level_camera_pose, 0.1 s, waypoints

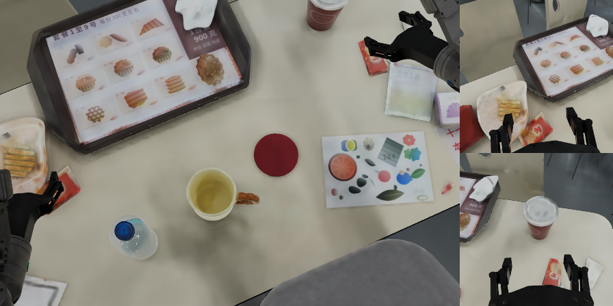R 275 919 463, -48 58 66, 80 -2 60, 72. L -331 935 198, -6 55 83, 100 1 7, 72. Camera 1134, 0 97 25, 100 0 0
R569730366452558566580498560072 L417734300494555583600501507072

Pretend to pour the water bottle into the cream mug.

L424739285499554584600500501072
